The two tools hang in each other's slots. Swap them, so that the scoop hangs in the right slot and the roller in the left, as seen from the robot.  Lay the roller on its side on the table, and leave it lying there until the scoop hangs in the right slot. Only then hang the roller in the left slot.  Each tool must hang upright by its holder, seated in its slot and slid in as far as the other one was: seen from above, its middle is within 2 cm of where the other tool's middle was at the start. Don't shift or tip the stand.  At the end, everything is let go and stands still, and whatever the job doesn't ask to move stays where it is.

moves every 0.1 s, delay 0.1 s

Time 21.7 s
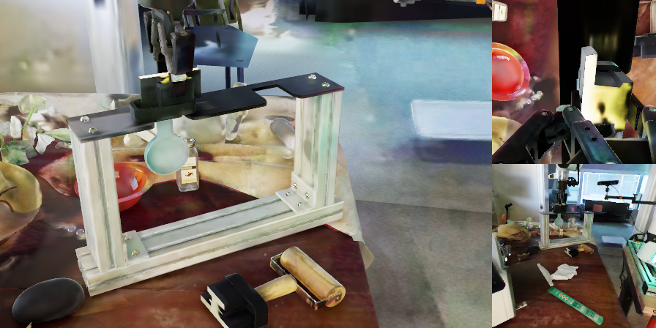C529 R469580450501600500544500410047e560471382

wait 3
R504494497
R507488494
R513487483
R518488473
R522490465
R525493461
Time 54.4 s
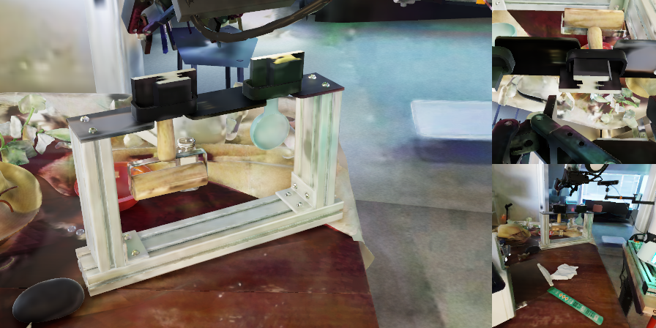C529 R473560438478586547411502454088e587459365

R499497502
R499499502
hold
hold
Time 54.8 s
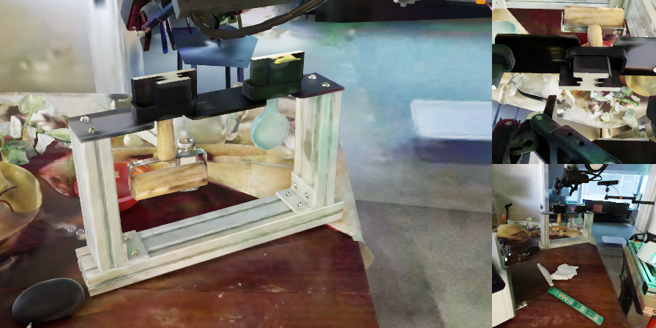C529 R473559439478585547411502455088e587459365

hold
hold
hold
hold
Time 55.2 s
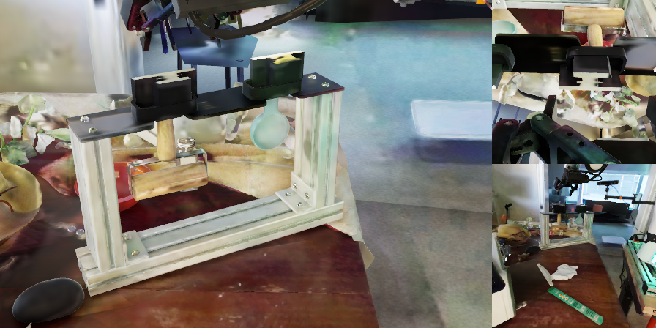C529 R473559439478585547411502455088e587459365

hold
hold
hold
hold
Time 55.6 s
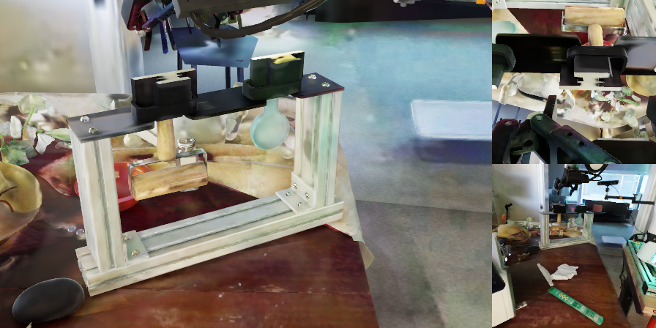C529 R473559439478585547411502455088e587459365

hold
hold
hold
hold
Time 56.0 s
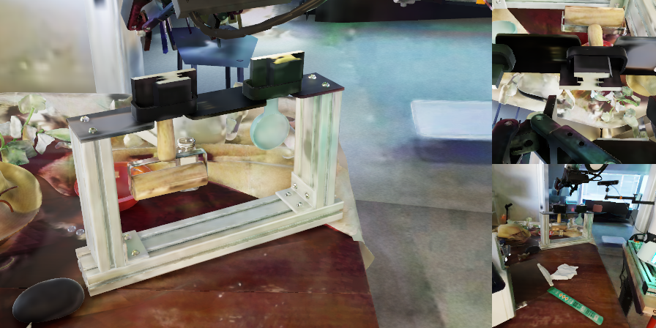C529 R473559439478585547411502455088e587459365

done
